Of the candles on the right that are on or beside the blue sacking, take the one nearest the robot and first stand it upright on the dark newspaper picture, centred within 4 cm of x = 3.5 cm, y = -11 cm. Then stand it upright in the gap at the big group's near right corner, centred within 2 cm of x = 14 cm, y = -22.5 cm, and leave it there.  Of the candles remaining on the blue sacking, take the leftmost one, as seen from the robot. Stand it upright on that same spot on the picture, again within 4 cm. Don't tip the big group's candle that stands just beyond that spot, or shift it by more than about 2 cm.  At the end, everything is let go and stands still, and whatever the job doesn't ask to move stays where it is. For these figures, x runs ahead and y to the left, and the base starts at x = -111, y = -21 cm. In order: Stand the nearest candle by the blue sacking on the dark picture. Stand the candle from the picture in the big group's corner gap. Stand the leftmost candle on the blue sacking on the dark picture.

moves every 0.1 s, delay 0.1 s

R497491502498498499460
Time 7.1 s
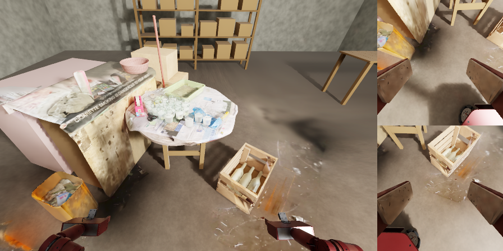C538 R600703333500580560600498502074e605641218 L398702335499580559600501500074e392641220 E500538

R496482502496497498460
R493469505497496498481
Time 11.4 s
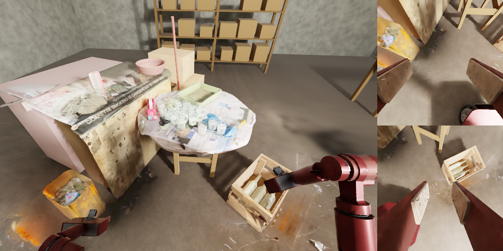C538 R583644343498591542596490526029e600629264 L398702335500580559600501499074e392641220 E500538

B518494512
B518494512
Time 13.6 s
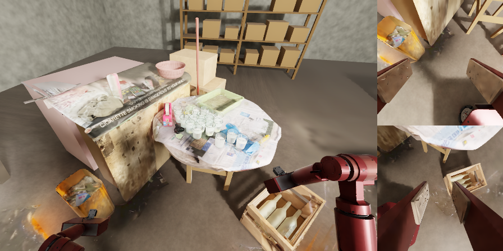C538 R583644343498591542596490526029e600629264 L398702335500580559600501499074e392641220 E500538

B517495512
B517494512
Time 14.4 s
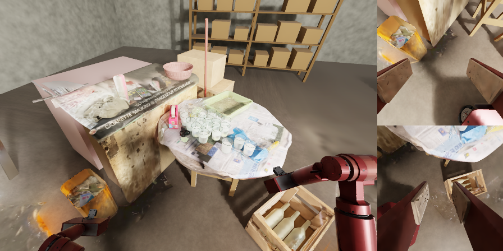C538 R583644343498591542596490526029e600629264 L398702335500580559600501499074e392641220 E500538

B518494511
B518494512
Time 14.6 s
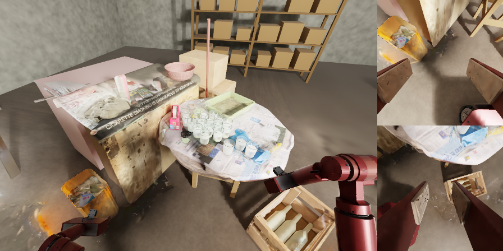C538 R583644343498591542596490526029e600629264 L398702335500580559600501499074e392641220 E500538

B518494512
B518494512
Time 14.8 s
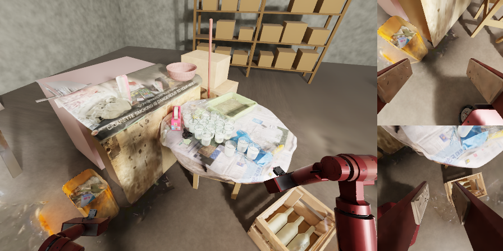C538 R583644343498591542596490526029e600629264 L398702335500580559600501499074e392641220 E500538

B518494512
B518494512
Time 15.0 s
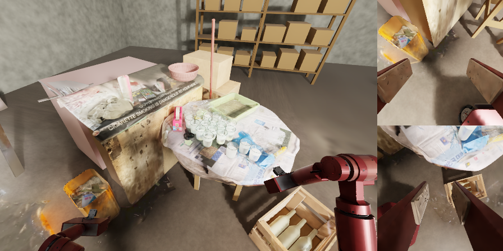C538 R583644343498591542596490526029e600629264 L398702335500580559600501499074e392641220 E500538

B518494512
B518494511
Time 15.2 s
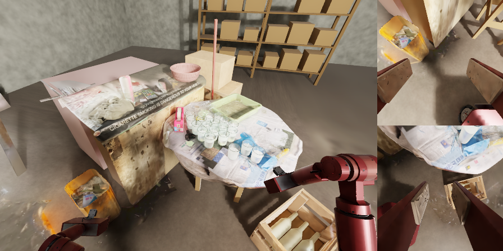C538 R583644343498591542596490526029e600629264 L398702335500580559600501499074e392641220 E500538

B518495511
B518495511
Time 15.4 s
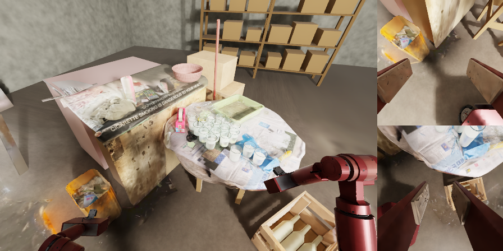C538 R583644343498591542596490526029e600629264 L398702335500580559600501499074e392641220 E500538

B518495512
B518495512
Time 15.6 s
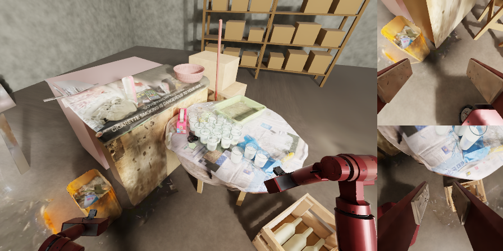C538 R583644343498591542596490526029e600629264 L398702335500580559600501499074e392641220 E500538

B518495512
B518495512
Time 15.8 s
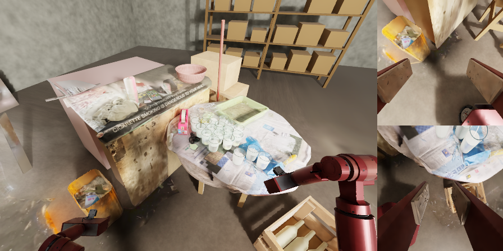C538 R583644343498591542596490526029e600629264 L398702335500580559600501499074e392641220 E500538

B518495512
B518496512
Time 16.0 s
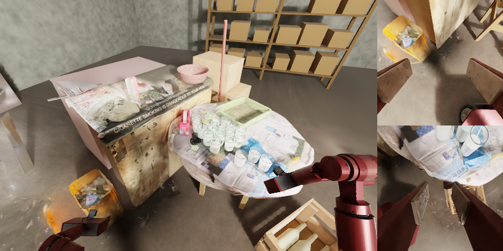C538 R583644343498591542596490526029e600629264 L398702335500580559600501499074e392641220 E500538

B518496512
B518496512
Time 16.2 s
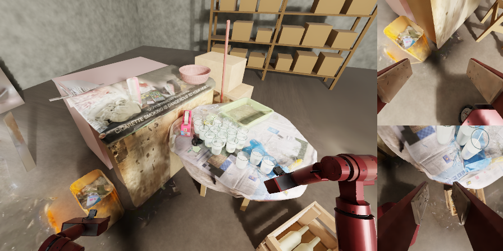C538 R583644343498591542596490526029e600629264 L398702335500580559600501499074e392641220 E500538

B518495512
B518495511
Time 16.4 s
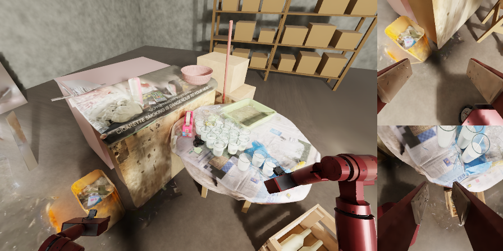C538 R583644343498591542596490526029e600629264 L398702335500580559600501499074e392641220 E500538

B518495511
B518495511
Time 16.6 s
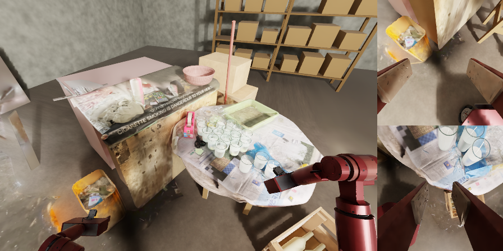C538 R583644343498591542596490526029e600629264 L398702335500580559600501499074e392641220 E500538

B519496512
B519496512
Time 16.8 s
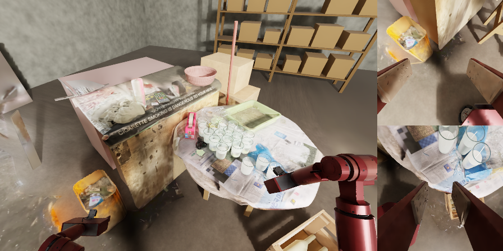C538 R583644343498591542596490526029e600629264 L398702335500580559600501499074e392641220 E500538

B519496512
B518495512
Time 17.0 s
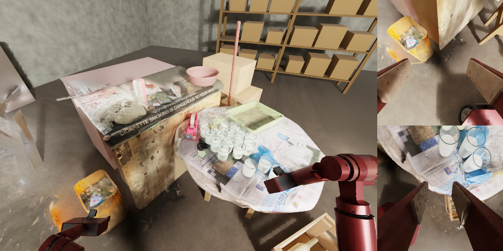C538 R583644343498591542596490526029e600629264 L398702335500580559600501499074e392641220 E500538

B518495512
B518495512
